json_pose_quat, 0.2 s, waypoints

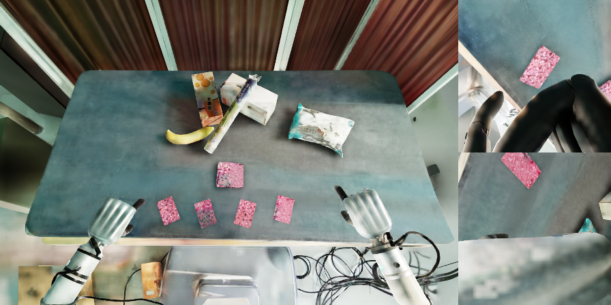R 354 -335 154, 42 33 -84, 79 33 52, 65, tips -24 83 138, -31 137 144, -30 81 87, -46 85 74, -65 86 72. L 335 255 132, 25 -26 -93, 81 -48 35, 66, tips 7 82 140, 19 138 147, 23 83 92, 38 90 76, 56 92 67. Camera 194 -30 854, 42 1 -91, -2 -100 -2
{"right": {"position": [0.354, -0.335, 0.154], "rotation": [0.091, 0.517, 0.809, 0.264], "gripper": 0.065, "thumb": [-0.024, 0.083, 0.138], "index": [-0.031, 0.137, 0.144], "middle": [-0.030, 0.081, 0.087], "ring": [-0.046, 0.085, 0.074], "little": [-0.065, 0.086, 0.072]}, "left": {"position": [0.335, 0.255, 0.132], "rotation": [0.176, 0.858, 0.479, 0.049], "gripper": 0.066, "thumb": [0.007, 0.082, 0.140], "index": [0.019, 0.138, 0.147], "middle": [0.023, 0.083, 0.092], "ring": [0.038, 0.090, 0.076], "little": [0.056, 0.092, 0.067]}}

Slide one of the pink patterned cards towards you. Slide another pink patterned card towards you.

{"right": {"position": [0.353, -0.277, 0.126], "rotation": [0.108, 0.464, 0.851, 0.220], "gripper": 0.047, "thumb": [-0.023, 0.087, 0.135], "index": [-0.031, 0.132, 0.144]}, "left": {"position": [0.342, 0.239, 0.104], "rotation": [0.127, 0.886, 0.439, 0.081], "gripper": 0.046, "thumb": [0.006, 0.087, 0.137], "index": [0.019, 0.133, 0.146]}}
